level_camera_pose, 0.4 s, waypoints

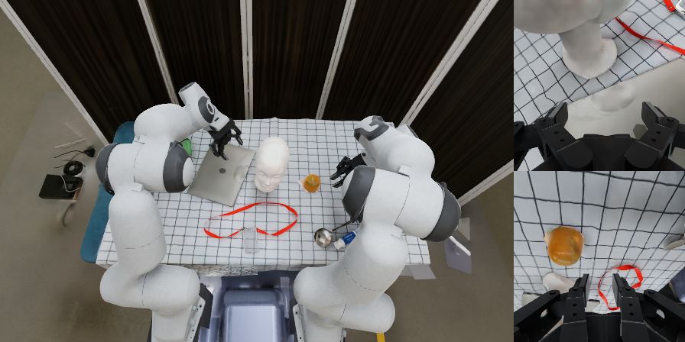R 315 1037 559, -59 80 -11, 11 -6 -99, 28. L -96 1045 705, 46 85 -26, -64 12 -76, 85. Camera 1184, 0 86 50, 100 0 0
R579759390441580489511494401028 L476761426546585474436512424085

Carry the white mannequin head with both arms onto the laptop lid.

R553753402436577508487499401028 L478753413563577490484501401085
